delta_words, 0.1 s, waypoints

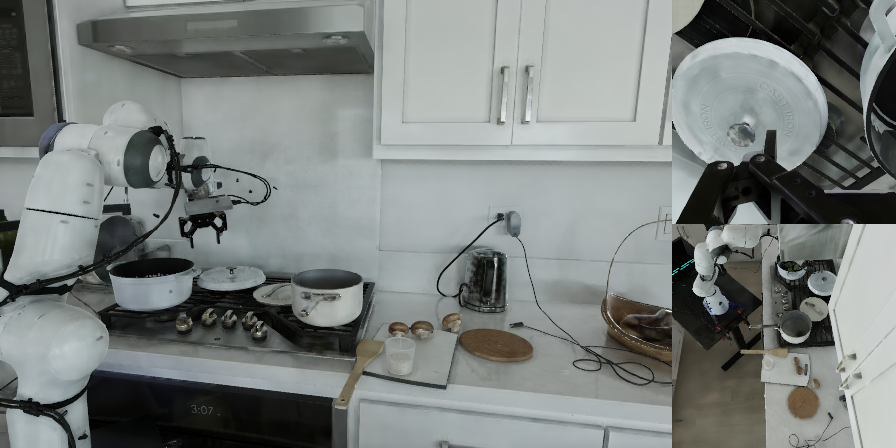R -418 292 1349, -1 97 24, -90 10 -43, 76. Camera 498, 0 16 99, 100 -1 0

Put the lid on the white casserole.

R right 39 down 13 away 69 tipaway 4 cw 11 tipleft 4 open 7
